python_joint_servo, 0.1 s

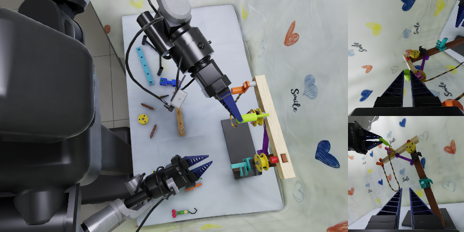R joints 8 -22 32 -90 -22 -53 -82, 371 -125 227, 85 27 45, 43 -85 -31, 22. L joints -99 78 -80 -129 30 14 120, 418 -52 467, 44 -85 -29, 7 36 -93, 18. Camera 254 -169 970, 3 27 -96, 99 -12 0
right.servo_j([0.140, -0.383, 0.565, -1.564, -0.391, -0.919, -1.435])
right.gripper.move(0.022)
left.servo_j([-1.727, 1.368, -1.398, -2.244, 0.524, 0.247, 2.087])
left.gripper.move(0.018)

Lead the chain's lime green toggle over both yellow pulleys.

left.servo_j([-1.677, 1.255, -1.329, -2.221, 0.464, 0.337, 2.050])
left.gripper.move(0.004)
